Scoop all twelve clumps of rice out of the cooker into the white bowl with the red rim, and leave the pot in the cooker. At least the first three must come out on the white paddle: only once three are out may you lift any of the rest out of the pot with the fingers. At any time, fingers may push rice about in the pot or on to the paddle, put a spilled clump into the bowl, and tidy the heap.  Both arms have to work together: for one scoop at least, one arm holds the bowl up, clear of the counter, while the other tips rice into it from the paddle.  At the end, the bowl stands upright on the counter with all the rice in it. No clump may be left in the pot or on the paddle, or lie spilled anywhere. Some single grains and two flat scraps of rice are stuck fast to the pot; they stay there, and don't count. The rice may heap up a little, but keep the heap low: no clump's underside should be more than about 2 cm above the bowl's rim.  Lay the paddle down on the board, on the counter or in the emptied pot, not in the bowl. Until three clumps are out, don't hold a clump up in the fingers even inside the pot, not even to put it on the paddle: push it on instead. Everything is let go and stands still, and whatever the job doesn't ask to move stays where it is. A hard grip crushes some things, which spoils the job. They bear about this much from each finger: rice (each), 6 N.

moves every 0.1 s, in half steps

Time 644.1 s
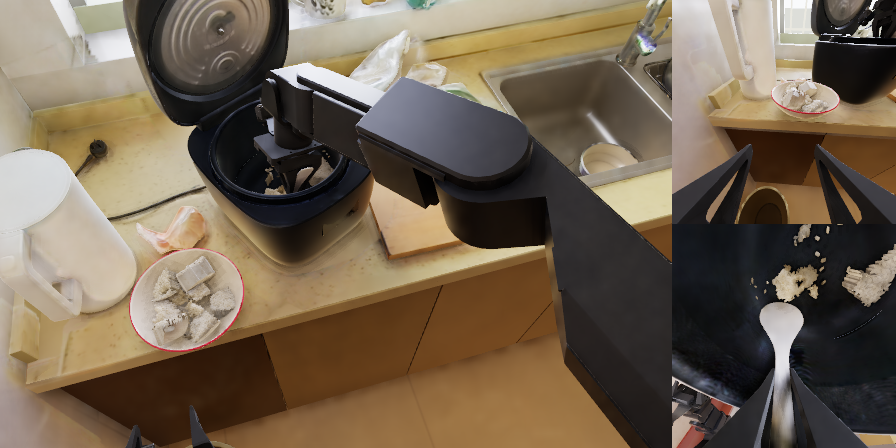C557 R484658367495597476584517552016e536586322 L444675284467524591594500534071e482664166

R495496509509502505490
R498496508509500505490
R504496507508500502490
R504498509510502503490
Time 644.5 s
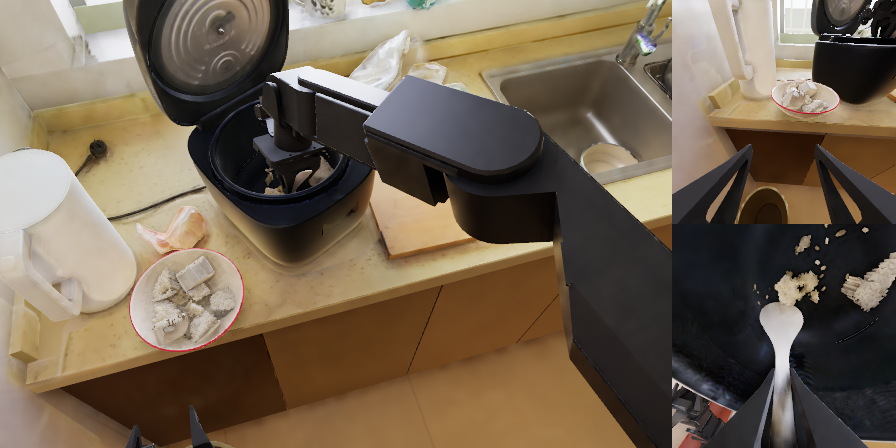C557 R483659368492598480583518552016e538585323 L444675284467524591594500534071e482664166

R503498511510502503490
R500500500500500500490
R500500500500500500490
R496498505
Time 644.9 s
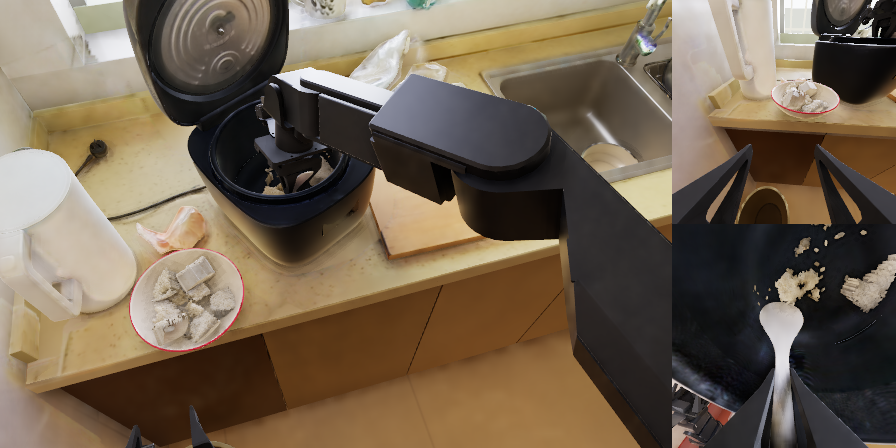C557 R483659368491598481583518553016e539585324 L444675284467524591594500534071e482664166

R497498503
R499498504
R497498503
R496494507
R495490509505502497490
R495490509508504500490
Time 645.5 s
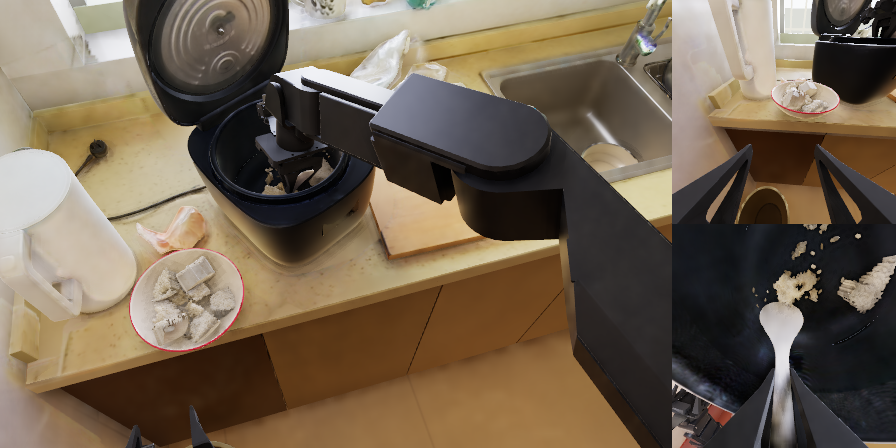C557 R483659369490598482584518551016e540585324 L444675284467524591594500534071e482664166

R491492504510502503490
R494488500510498503490
R502484507510500503490
R505482512510502503490
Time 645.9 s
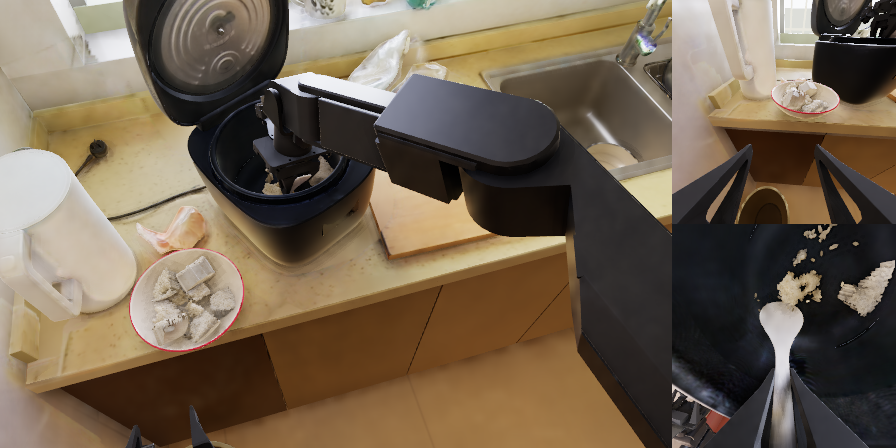C557 R482660368488598487584517551016e542584325 L444675284467524591594500534071e482664166

R501480513510502503490
R499480510512500503490e524492509
R501480511513500504490e528494510
R500486506508502507490
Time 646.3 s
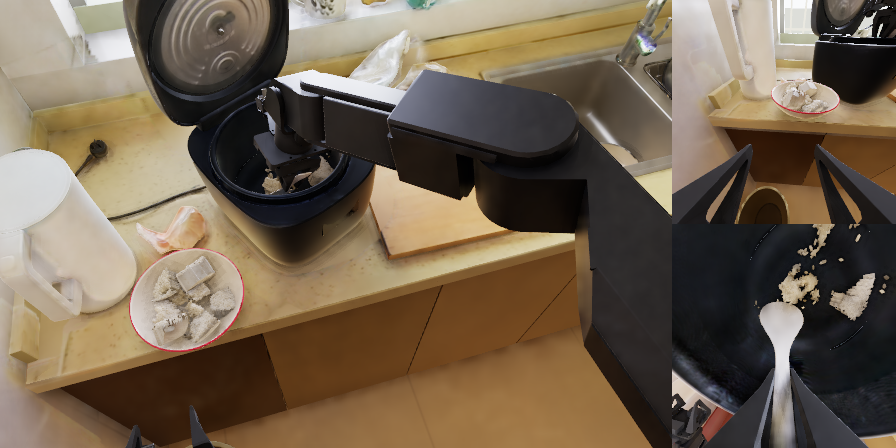C557 R482658370486599494585515551016e546583326 L444675284467524591594500534071e482664166

R501490504509502505490
R498490506511500505490
R500488506512500503490
R502486509512502501490
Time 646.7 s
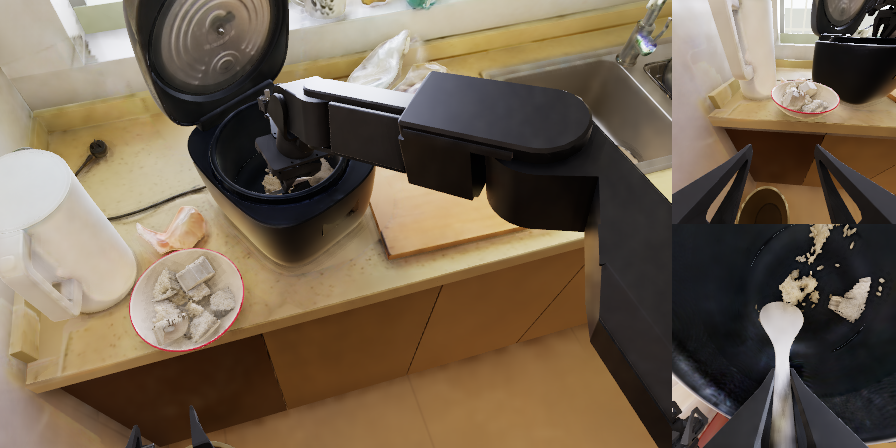C557 R482658370483599500585515550016e549583327 L444675284467524591594500534071e482664166

R499484510512500503490
R499482512512500503490
R502482513513502504490
R502482515513502504490
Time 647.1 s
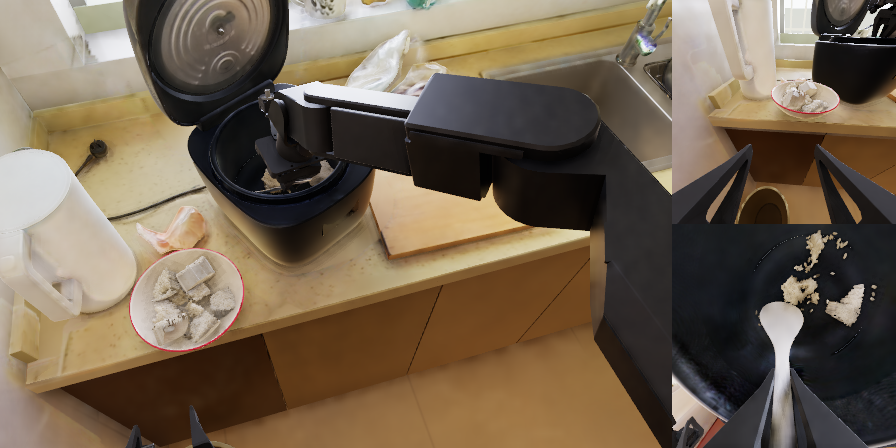C557 R482658371481598506586514550016e550583327 L444675284467524591594500534071e482664166

R501482511512500503490
R500482515512502501490
R500482515512500501490
R499484516514500502490
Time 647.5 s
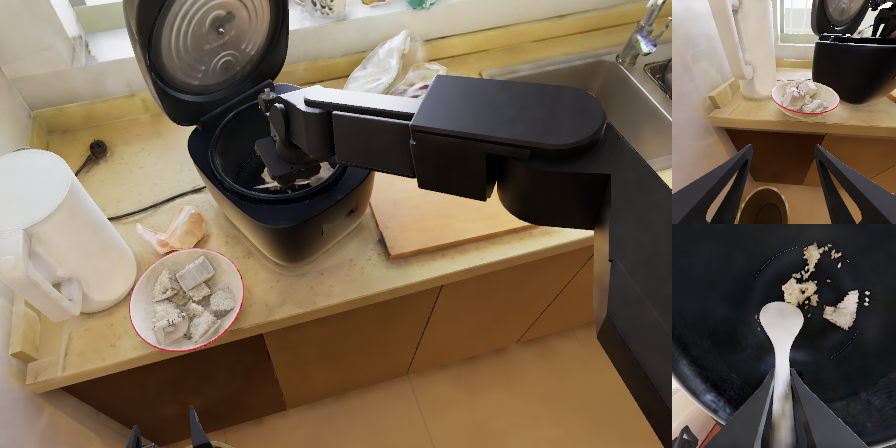C557 R481658372480597512586512550016e552583328 L444675284467524591594500534071e482664166

R500484515513502504490
R502486515512502503490
R500488515510500501490
R500490515510502501490
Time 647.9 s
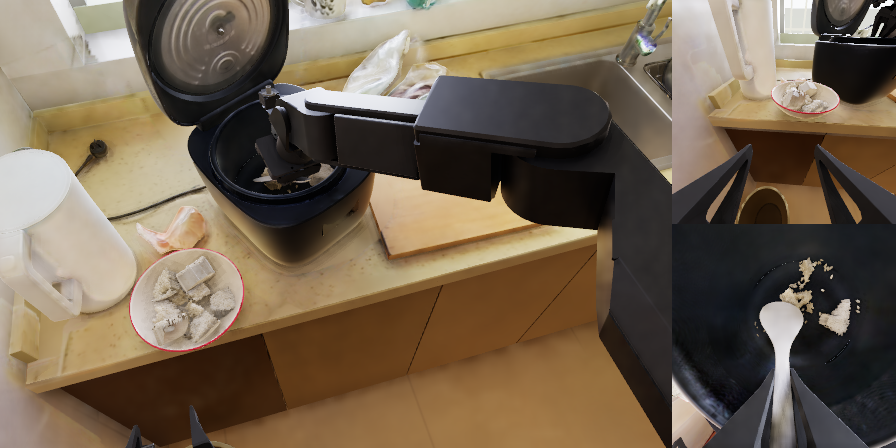C557 R481658374478596518586510550016e553583328 L444675284467524591594500534071e482664166

R498492514510502501490
R497494512510500501490
R496496513508500500490
R495500511506500500490
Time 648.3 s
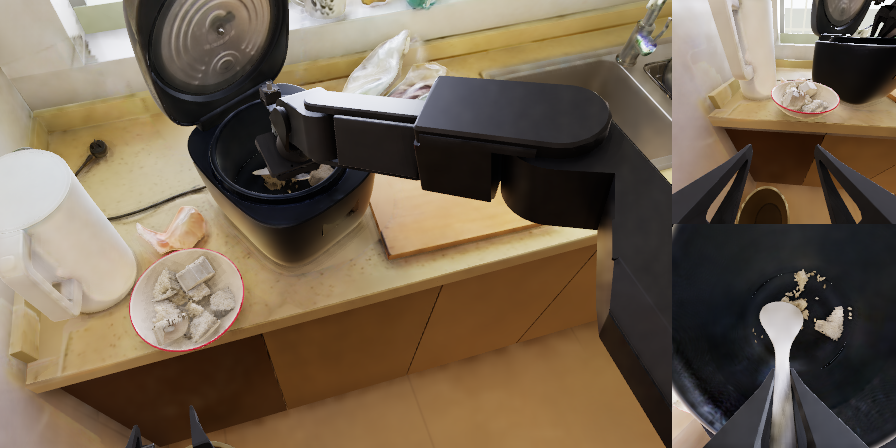C557 R481657376478595523587509549016e553583328 L444675284467524591594500534071e482664166

R494500513508500500490
R494504513508500500490
R491508510506500500490
R491512510
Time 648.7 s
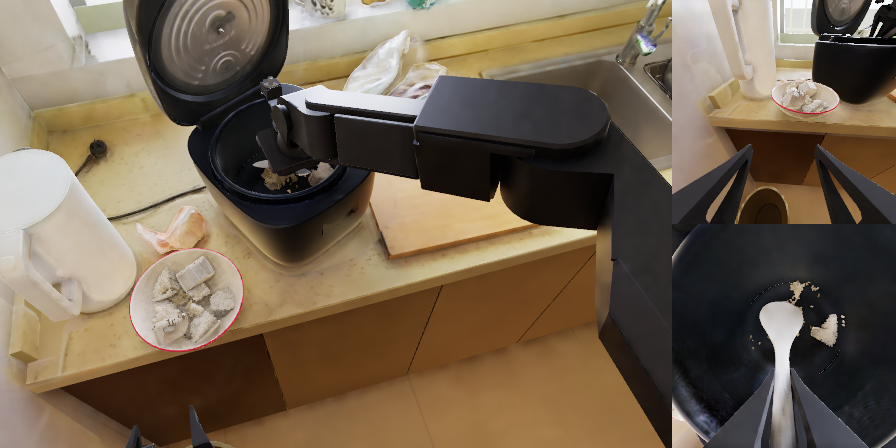C557 R481656378477594527587508549016e552583328 L444675284467524591594500534071e482664166

R488514507505500497490
R491510504
R494508498e494514498
R496508499e498512499
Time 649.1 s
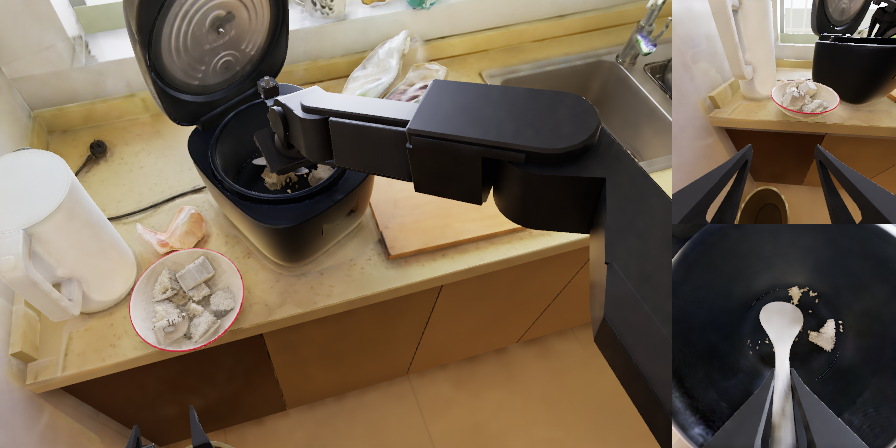C557 R480657380478593529587505549016e551584328 L444675284467524591594500534071e482664166

R493508494
R497506497
R496502499
R496502499
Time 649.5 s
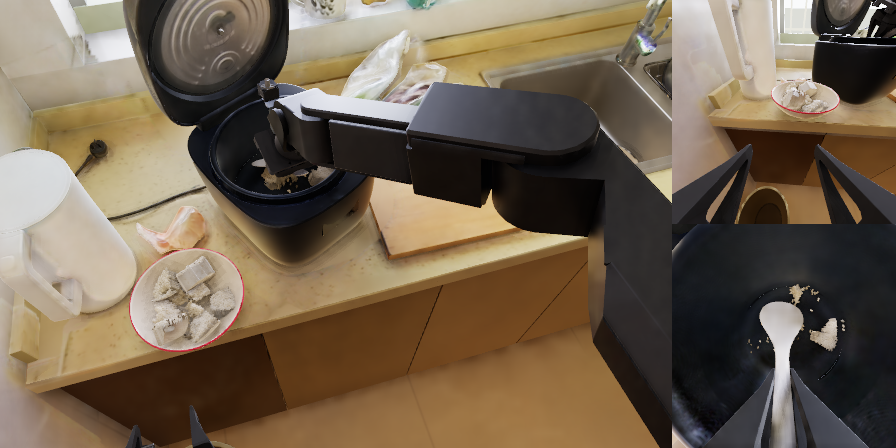C557 R480658380478593529587505549016e551585328 L444675284467524591594500534071e482664166

R495502496
R495502496
R497504497
hold
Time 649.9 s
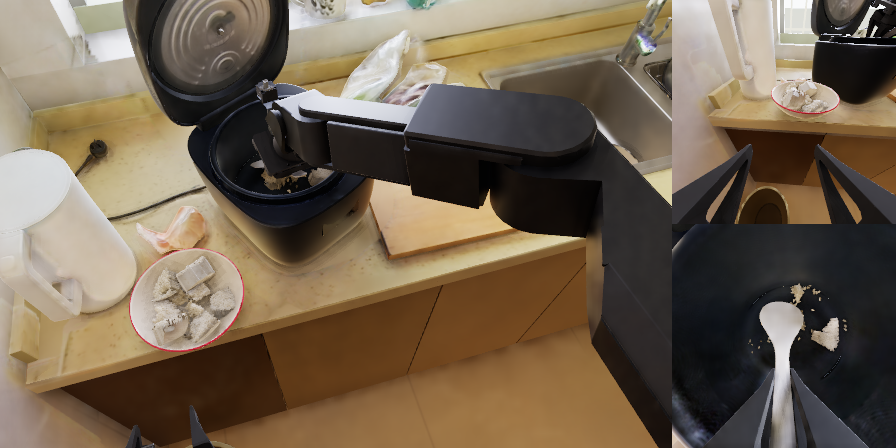C557 R479658379478593529587505549016e550585328 L444675284467524591594500534071e482664166

hold
hold
hold
R506486487504500501490
R512474474508500500490
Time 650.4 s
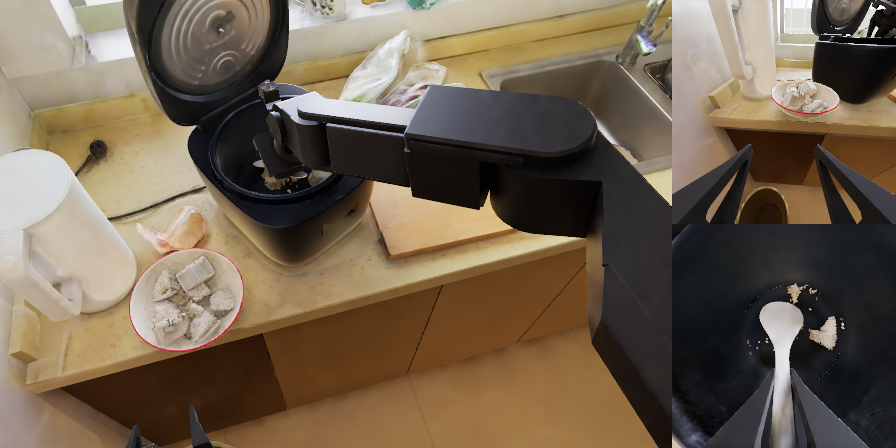C557 R480658378479593531588504547016e551585328 L444675284467524591594500534071e482664166

R517464461505492497490
R527456470504492495490
R530446482502494492490
R533450480497492489490
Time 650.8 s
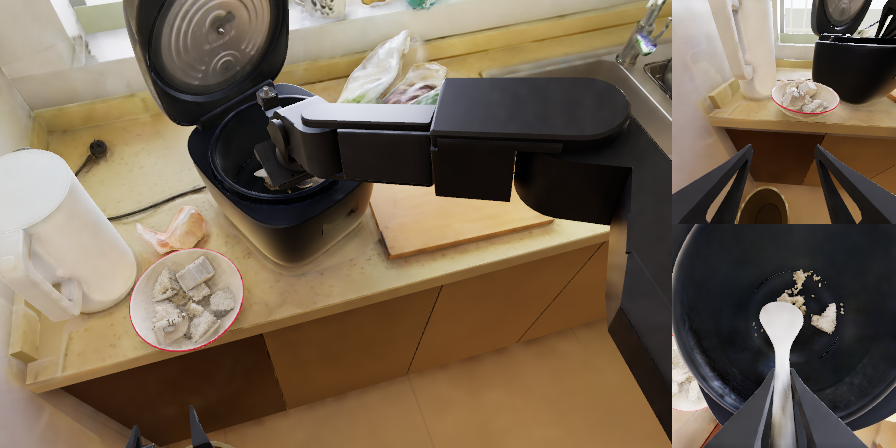C557 R482654371480594529586502551016e556581329 L444675284467524591594500534071e482664166

R532456482490492485490
R533456487486494483490
R533458493488496484490
R531462492488496484490
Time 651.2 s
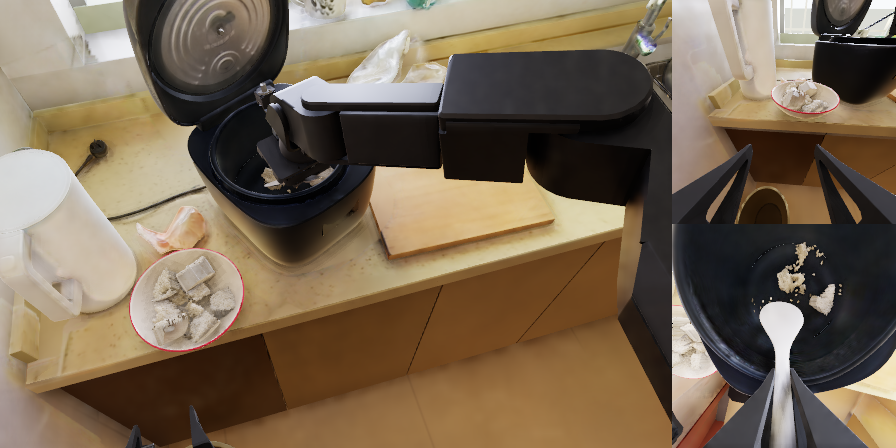C557 R487648364491598516583498556016e557574328 L444675284467524591594500534071e482664166

R523474500495498490490
R512482510e512494501
R510488509e512500501
R505490506
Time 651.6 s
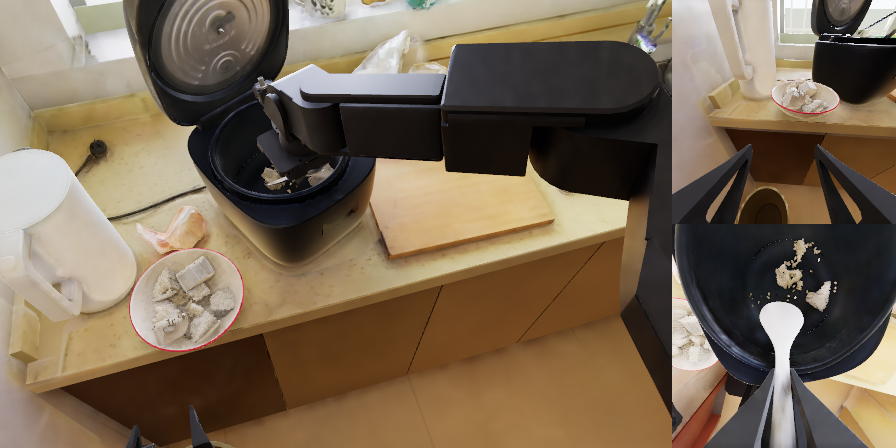C557 R488645365494599515582496557016e557572328 L444675284467524591594500534071e482664166

R510500503
R510500503
R510498507
R510498507
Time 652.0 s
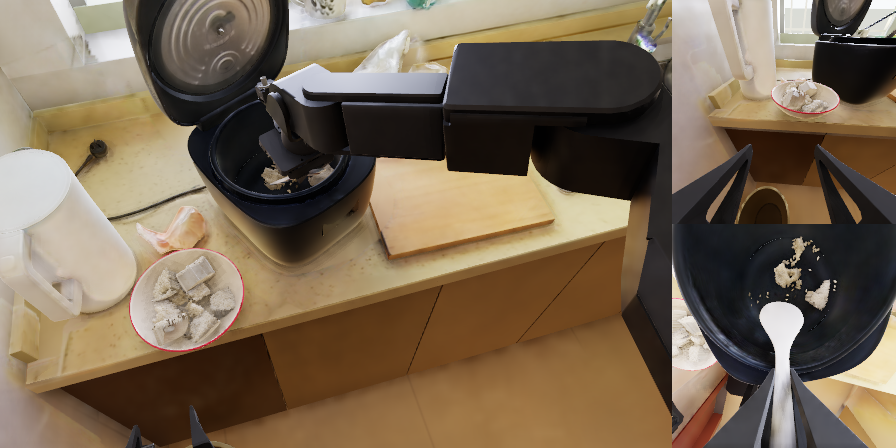C557 R489645365494599515582496557016e557572328 L444675284467524591594500534071e482664166

R505498504
hold
hold
hold
R489504518498510506490
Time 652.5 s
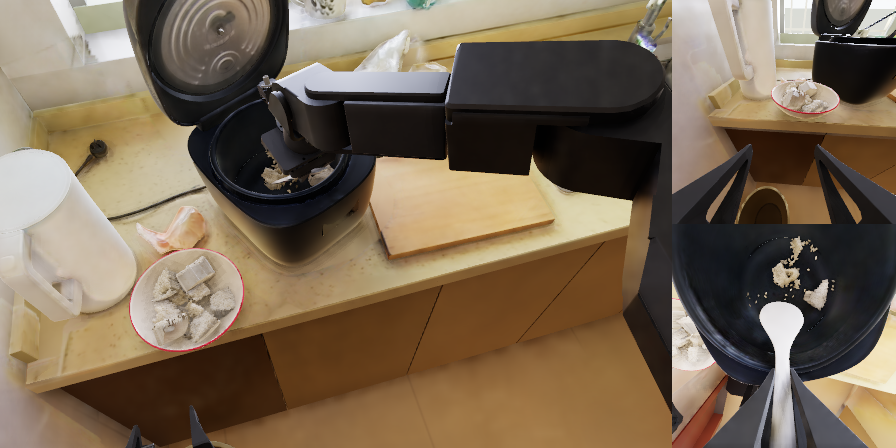C557 R489645365494599515583497556016e557572328 L444675284467524591594500534071e482664166

R479508538495522511490
R471514550491534516490
R462520545491536518490
R461522541490534520490
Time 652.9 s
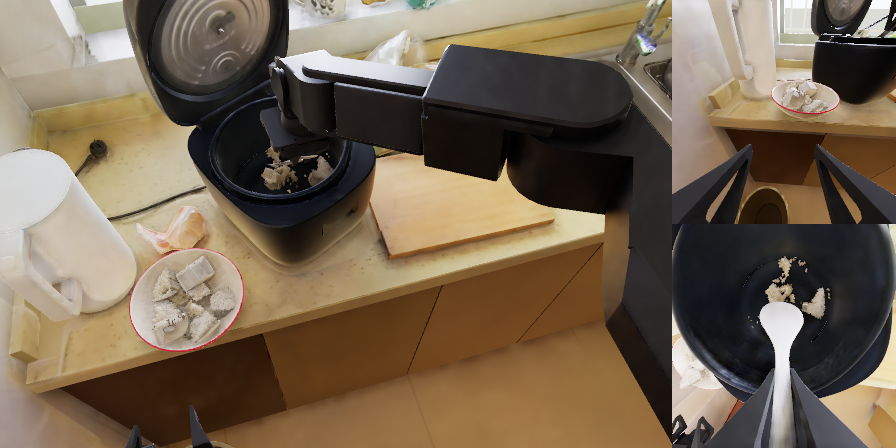C557 R485646375486598512592508538016e553577328 L444675284467524591594500534071e482664166

R466522544488534519490
R473526542491532516490
R472530538496530515490
R475534522499522512490
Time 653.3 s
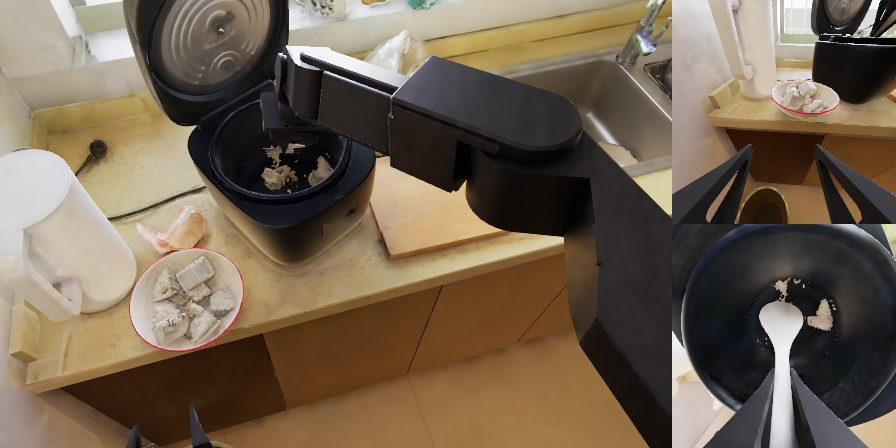C557 R481650383478597513596520518016e545583326 L444675284467524591594500534071e482664166

R480536513498516508490
R485526500497508503490
R489514495e489516495
R488504492
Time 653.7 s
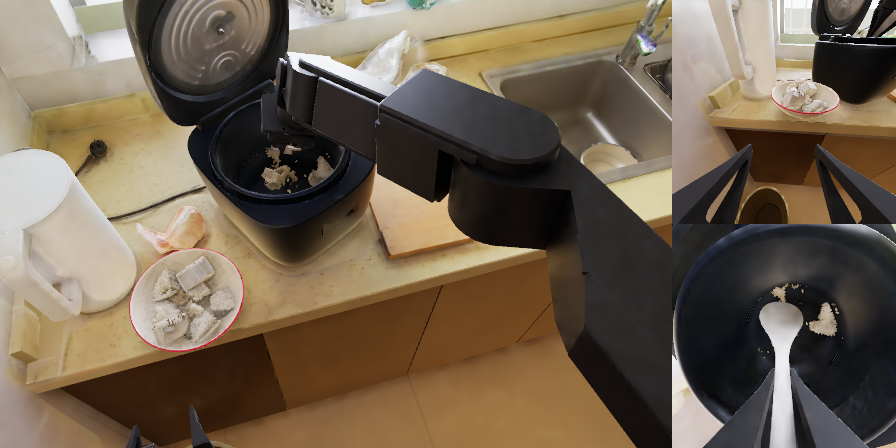C557 R480653385477596514597522512016e542586325 L444675284467524591594500534071e482664166

R488506490
R488510490
R488510490
R490508491
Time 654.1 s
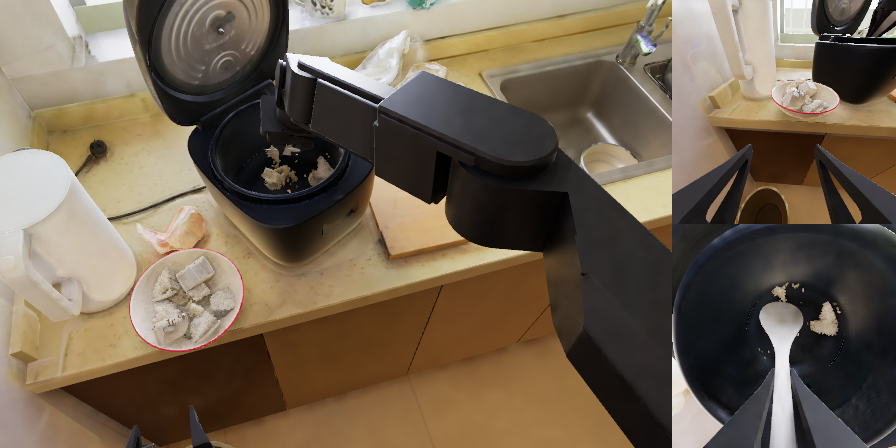C557 R480654385477596514597522512016e541586324 L444675284467524591594500534071e482664166

R492502493
R497500497
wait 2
R498506501502502501490
R498512501503504503490
